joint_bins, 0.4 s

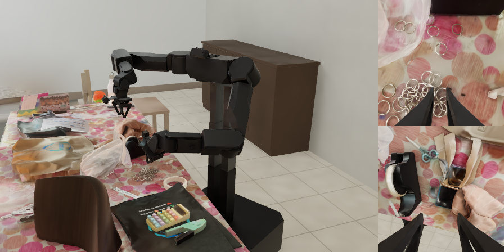R joints -88 65 97 -126 -102 -69 68, 450 -310 190, 4 -1 -100, -16 -99 0, 47. L joints 45 -17 -54 75 48 -54 -62, 531 -21 49, -6 -55 -83, -99 11 0, 16. Torso joints 80. Base. Camera 1557 1133 778, -70 -62 -34, -66 75 0

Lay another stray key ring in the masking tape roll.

128 128 128 128 128 128 128 123 124 144 125 126 116 136 132 45 128 128 128 128
